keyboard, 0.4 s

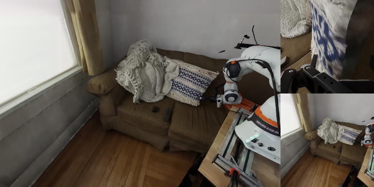R 656 721 918, -82 37 44, 58 53 63, 88. Camera 795, 4 60 80, 100 -6 0

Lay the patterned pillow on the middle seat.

> a3 f2 w2 x41
